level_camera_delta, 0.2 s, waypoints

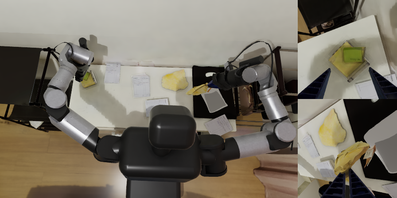R 344 1024 396, -47 86 19, 81 51 -30, 9. L -371 1092 493, -24 97 9, 34 0 94, 79. Camera 1189, 1 96 30, 100 -1 0

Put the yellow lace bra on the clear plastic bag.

R544542480499498499491 L500500500500500500501
